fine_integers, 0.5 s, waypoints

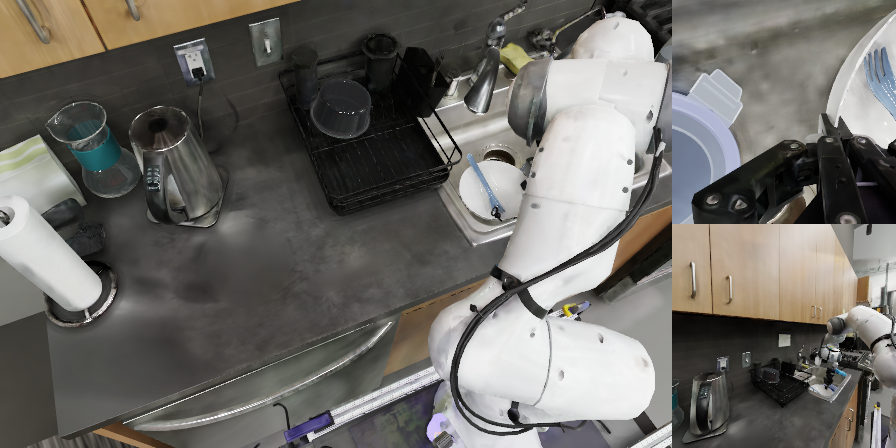R 394 -434 80, 8 40 -91, 22 89 41, 4. Camera -47 284 1070, 47 -21 -86, -42 -91 -1
39436,-43383,8001,3619,30146,6499,374

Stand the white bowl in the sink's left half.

40113,-43920,6673,3530,30019,6666,3513
